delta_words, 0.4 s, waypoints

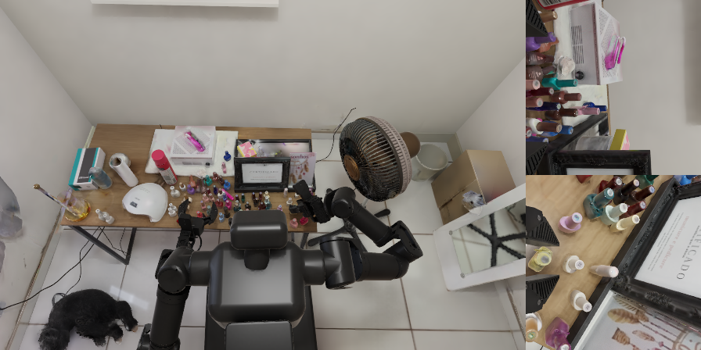R 152 1277 554, -29 86 41, 81 0 58, 34. L -268 1236 565, 10 29 95, 99 3 -11, 108. Camera 1361, 0 87 49, 100 0 0

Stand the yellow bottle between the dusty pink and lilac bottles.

R left 1 down 11 near 3 tipaway 0 close 34
